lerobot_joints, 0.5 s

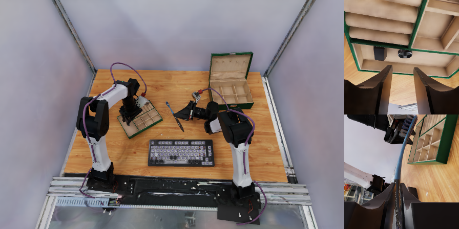R joints 22 131 59 77 -60 75, 360 17 97, 13 99 4, 32 -1 -95, 8. L joints -8 113 82 -62 -2 32, 324 288 42, -6 5 -100, -64 -77 0, 30. Camera -146 -47 954, 50 9 -86, 13 -99 -3
{"right_j1.pos": 21.8, "right_j2.pos": 130.9, "right_j3.pos": 58.9, "right_j4.pos": 76.6, "right_j5.pos": -60.3, "right_j6.pos": 74.7, "right_grip.pos": 10, "left_j1.pos": -8.2, "left_j2.pos": 113.1, "left_j3.pos": 82.3, "left_j4.pos": -62.3, "left_j5.pos": -2.1, "left_j6.pos": 32.1, "left_grip.pos": 35}

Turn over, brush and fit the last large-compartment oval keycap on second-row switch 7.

{"right_j1.pos": 21.8, "right_j2.pos": 130.9, "right_j3.pos": 58.9, "right_j4.pos": 76.6, "right_j5.pos": -60.3, "right_j6.pos": 74.7, "right_grip.pos": 0, "left_j1.pos": -8.3, "left_j2.pos": 114.1, "left_j3.pos": 80.9, "left_j4.pos": -60.5, "left_j5.pos": -2.1, "left_j6.pos": 32.1, "left_grip.pos": 35}
